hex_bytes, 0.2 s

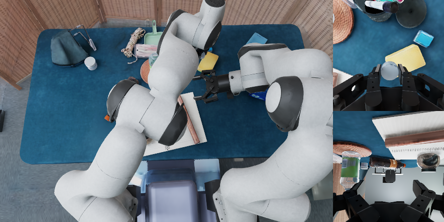R 122 1003 444, -93 36 -2, 3 1 -100, 85. L 160 992 612, 0 100 -1, 79 0 62, 30. Camera 1126, 0 95 32, 100 0 0

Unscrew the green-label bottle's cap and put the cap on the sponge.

81A8897AC7ED7FE80B0107BC8848BF800800800FF1
